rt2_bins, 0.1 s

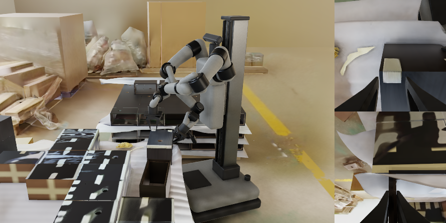R 257 50 38, 56 -23 -80, 38 93 0, 9. L 364 11 130, 0 0 -100, -93 37 0, 34. Camera 852 1648 851, -31 -89 -34, -94 33 0

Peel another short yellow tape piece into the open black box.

0 128 128 128 128 128 128 255 128 128 126 128 128 128 158
